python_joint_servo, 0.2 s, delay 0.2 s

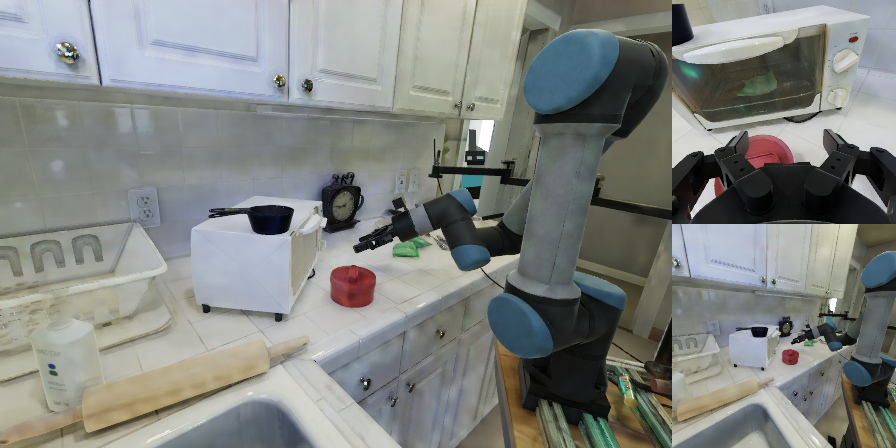R joints -224 -87 150 -196 -42 -31, 500 -43 125, 84 21 -49, 18 -98 -11, 85. Camera 232 743 440, 38 -88 -30, -91 -41 5
arm.servo_j([-3.909, -1.513, 2.612, -3.420, -0.740, -0.541])
arm.gripper.move(0.085)

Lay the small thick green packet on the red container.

arm.servo_j([-3.959, -1.673, 2.492, -2.983, -0.964, -0.400])
